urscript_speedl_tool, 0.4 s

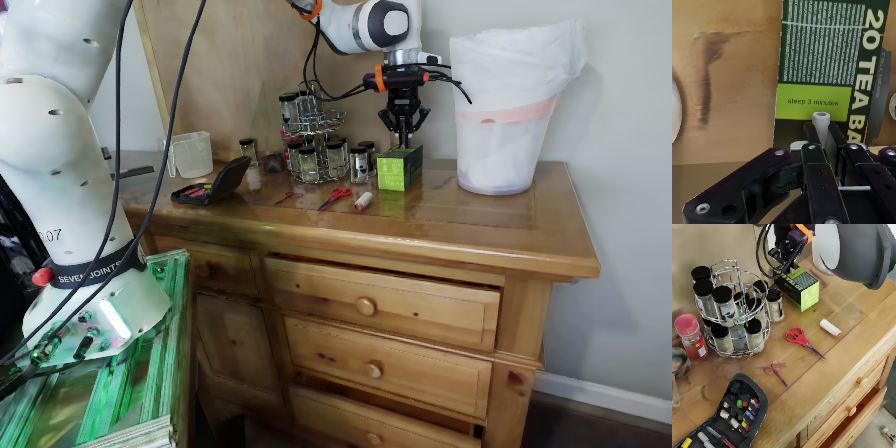R 154 241 925, 1 100 0, -89 1 46, 11. Camera 335, -4 44 90, 100 10 0

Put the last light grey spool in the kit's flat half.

speedl(in_tool([0.011, 0.005, -0.058, 0.00, 0.00, 0.00]), a=5)
rq_move(255)
